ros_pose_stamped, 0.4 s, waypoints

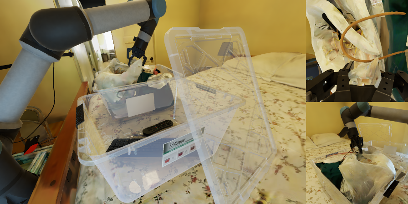R 510 456 314, -52 5 -85, 85 -5 -52, 24. Camera 395 -363 467, 24 86 -46, 95 -30 -8
pose: {position: {x: 0.5099, y: 0.4556, z: 0.3142}, orientation: {x: -0.702, y: -0.657, z: 0.181, w: 0.203}}
gripper: {position: 0.0238}

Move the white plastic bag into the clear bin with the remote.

pose: {position: {x: 0.5045, y: 0.4555, z: 0.3299}, orientation: {x: -0.710, y: -0.652, z: 0.186, w: 0.190}}
gripper: {position: 0.0000}
